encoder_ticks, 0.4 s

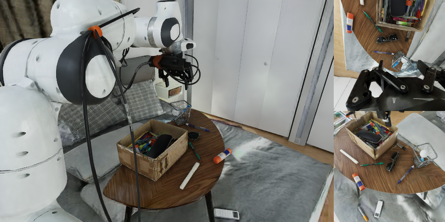R joints 6 6 4 -91 -1 112 2, 656 104 267, 20 4 -98, -15 99 1, 89. Camera -49 -351 583, 72 53 -45, 57 -82 -5
2113,2114,2090,1018,2038,3317,2066,89

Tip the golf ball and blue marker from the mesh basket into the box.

2118,2131,2091,1048,2025,3305,2079,89
